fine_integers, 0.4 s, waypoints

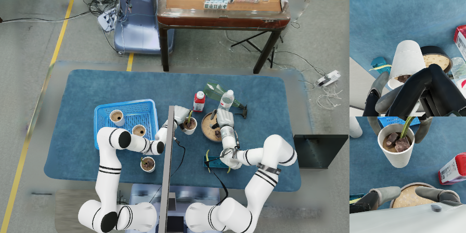R 445 -195 191, 9 56 -82, 99 -15 1, 24, tips -5 100 115, -19 116 147, -21 81 87, -36 80 73, -52 81 66. L 441 -69 176, -16 -49 -86, 95 -31 0, 71, tips 4 80 136, 16 141 148, 23 71 93, 31 80 72, 46 87 62. Camera 16 -29 1314, 38 2 -93, 1 -100 -2
44539,-19458,19083,-20303,-17527,-6442,2369,-503,9951,11523,-1895,11632,14663,-2068,8051,8694,-3607,8004,7283,-5235,8056,6629,44146,-6900,17591,22321,16227,-6246,7119,449,7957,13582,1632,14106,14824,2290,7060,9262,3072,8040,7210,4632,8742,6198

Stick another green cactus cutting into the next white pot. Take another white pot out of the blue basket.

40133,-22915,17228,-15867,-22744,-4065,2993,-493,9976,11466,-1889,11545,14632,-2068,8051,8694,-3607,8004,7282,-5232,8057,6621,39906,4327,20732,22816,15392,-5878,4470,450,7942,13594,1642,14037,14826,2290,7060,9261,3071,8040,7208,4631,8743,6196
